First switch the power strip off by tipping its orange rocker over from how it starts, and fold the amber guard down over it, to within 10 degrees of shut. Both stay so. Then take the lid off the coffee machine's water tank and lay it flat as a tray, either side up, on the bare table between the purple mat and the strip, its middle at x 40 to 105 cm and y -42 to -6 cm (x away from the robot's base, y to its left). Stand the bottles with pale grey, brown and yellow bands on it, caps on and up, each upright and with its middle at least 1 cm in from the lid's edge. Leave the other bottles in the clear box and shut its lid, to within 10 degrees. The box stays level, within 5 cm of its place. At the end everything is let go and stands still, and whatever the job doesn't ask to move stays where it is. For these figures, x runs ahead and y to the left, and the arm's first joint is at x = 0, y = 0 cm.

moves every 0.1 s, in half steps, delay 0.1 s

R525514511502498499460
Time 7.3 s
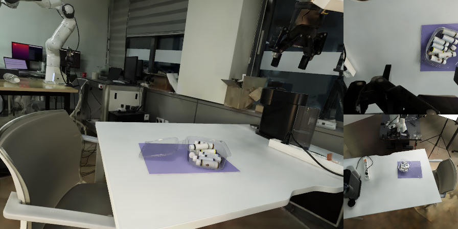C511 R582483394501596526402506481088e594384264

R549528522504498499460
R555532522504498499460
R572542524503496497460
R576546523503494497460
R581550526505494496460
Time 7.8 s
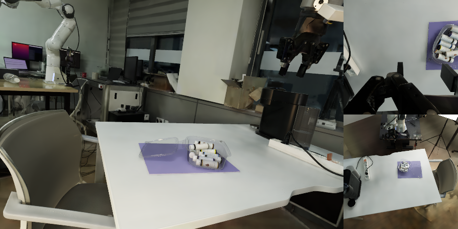C511 R590487398501596529402507481049e594384268

R562538519503494497460
R562540519503494497461
R565540522503494497470
R574544527506494498479
R582548531506494498488
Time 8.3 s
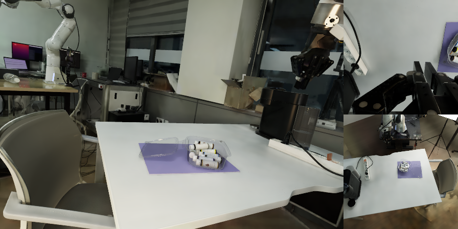C511 R604495404502595532403509479001e595384277

R586550532506494498500
R586552535504494499500
R561536527503494497500
R560534531503494497500
R561536536504494499500
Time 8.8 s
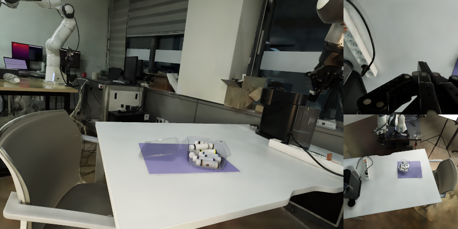C511 R617502407502594535403511477000e596385287

R570540538504494499500
R581546542506494498500
R585550544505494496500
R584550545506492495500
R563538536503494495500
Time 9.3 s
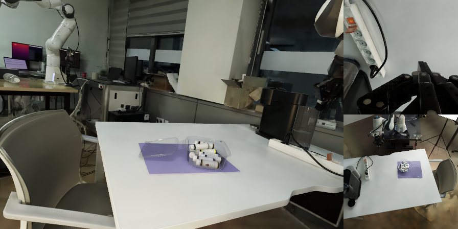C511 R631511414501592539404512475000e595388299

R565536535503494495500
R566538536505494496500
R576540541506494498500
R584546542506494498500
R588550544507494496500
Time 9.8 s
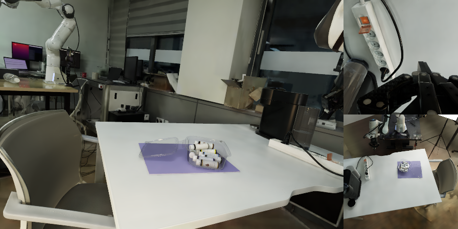C511 R642516418502591541405514474000e597392310

R587554545506492498500
R559540537504494499500
R557540538504494499500
R557542541506494501500
R565548545508492501500
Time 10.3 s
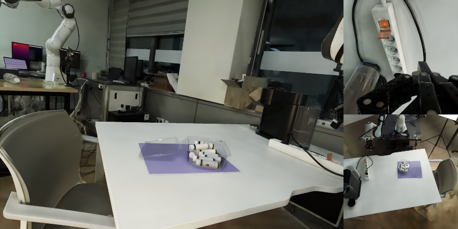C511 R655524423503590544406517472000e602399320

R552538535506494501500
R555546535506494501500
R552552538507494502500
R556560542508492501500
R553570542508492501500
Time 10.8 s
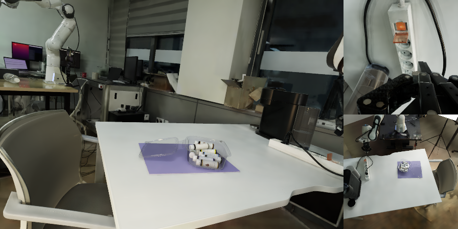C511 R667533429504588547407520470000e610407328

R546574540507494502500
R535570536507494502500
R527558532506496501500
R520546527506496501500
R515534524506496501500
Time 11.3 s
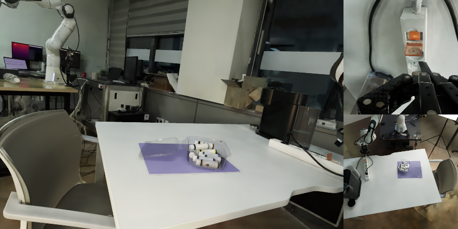C511 R673544433502587549407520469000e616415334

R511528520504496499500
R510524515
R509522514504498499500
R509522511
R509522511
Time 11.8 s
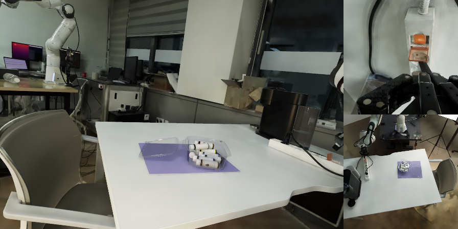C511 R674548435501587550408520468000e618420336

R509520508
R508516506
R505510506
R503506503
R503504503
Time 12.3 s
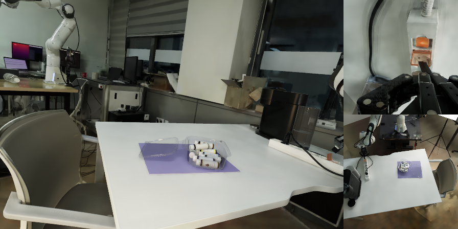C511 R675550436501587550408520468000e620422337

hold
R503504500
R503504500
hold
hold
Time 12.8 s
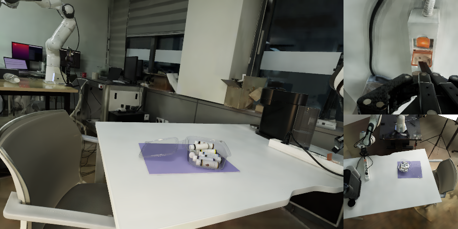C511 R675550436501586551408521468000e620422337

hold
hold
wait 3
R500518497502496499500
R501532494502492499500
R502536496500490500500
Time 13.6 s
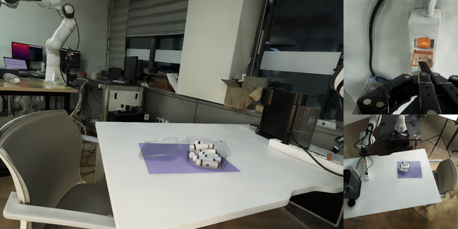C511 R675552436501586551408521466000e621423337

R506538495500492500500
R507534499500494500500
R503526503
R501522504
R498518504
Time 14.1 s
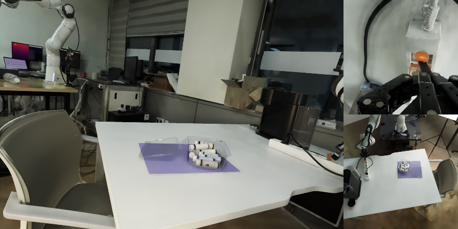C511 R676558435499586551410521463000e624426338

R500516503
R500518503
R501518502
R501520502
R501516502
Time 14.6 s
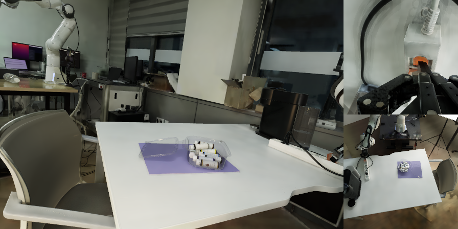C511 R675560435499586551410522463000e625428339

R502514499
R502512499
R500512497
R500512497
R500512497
R500512497
R499510496
R499490496
R499468496
R494448505495494509500
R489428515490490516500
R479422531486486524500
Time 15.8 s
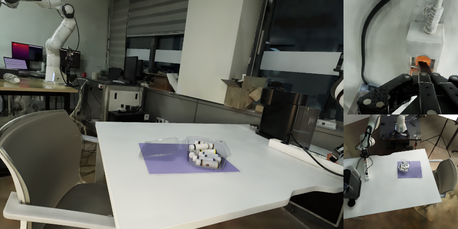C511 R676559437496586551410519461000e625429339

R468424540483486527500
R459450547487490521500
R452478552490494513500
R466514531489498506500
R479540512490500503500
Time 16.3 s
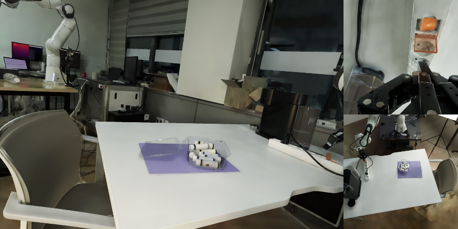C511 R670552446483586548411508454000e623429340

R498542488490500500500
R514532473493500501500
R522512467494500499500
R526496463
R524488460
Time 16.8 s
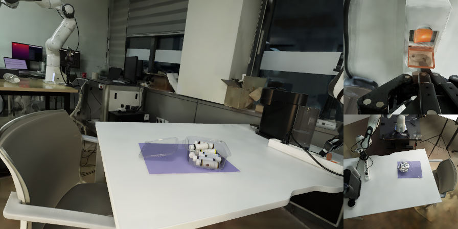C511 R671558443483587546411507454000e624432341

R517488455
R507486461
R501486463
R497486461
R494486464
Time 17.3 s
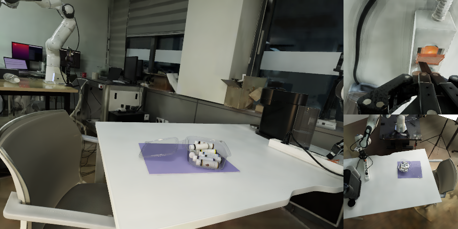C511 R676559440484588545411508454000e626432340

R492488465
R492492465
R492494468
R490500469
R490506469
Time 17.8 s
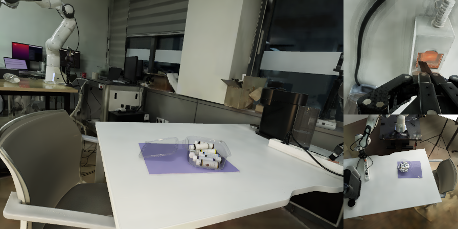C511 R677559439484587546411508454000e627432339

R490508469
R490508469
R490508469494500502500
R490508469493500501500
R490508469493500501500
R490508469493500501500
R490508469493500501500
R490508469493500501500
R490508469493500501500
R490484469493500501500
R490462469493500501500
R487426487498510501540
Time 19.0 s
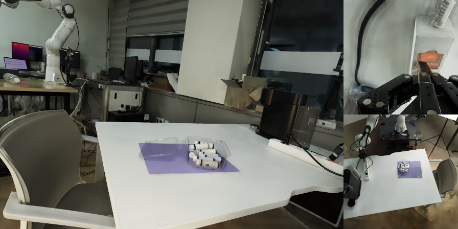C511 R677559439483587546411507454000e627431339

R484390506503518503540
R478374533509532505540
R468374552514540507540
R463388562515546509540
R463402565515548509540
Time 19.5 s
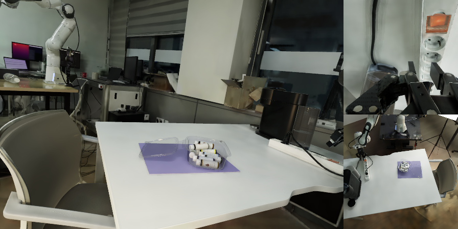C511 R676541450492582557404510473042e623425338

R467410566515548509540
R472410570516548507540
R480410576518548509534
R486410584520550509525
R496418586520548509516
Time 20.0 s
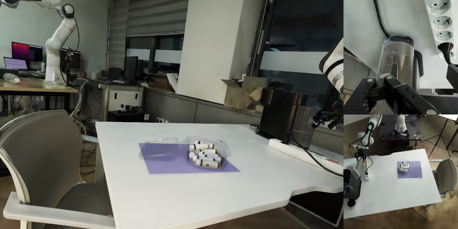C511 R672529462506576565400508500081e617424340

R504430587519546508508
R509452570515536506500
R518466566514532504500
R521474560513526503500
R525476555510524502500
